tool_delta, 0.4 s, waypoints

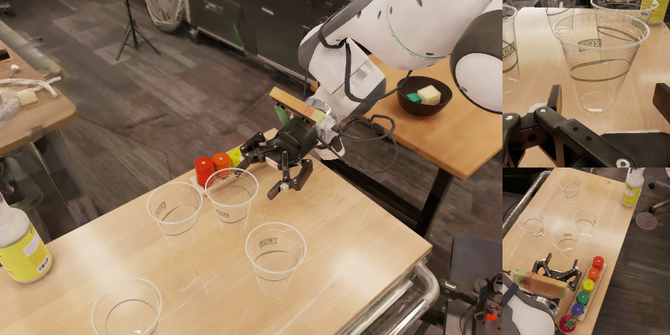R 0 553 525, -66 25 -71, -73 3 69, 86. Camera 620, 0 69 72, 100 0 0

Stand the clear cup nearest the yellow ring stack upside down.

R492499566499497497500
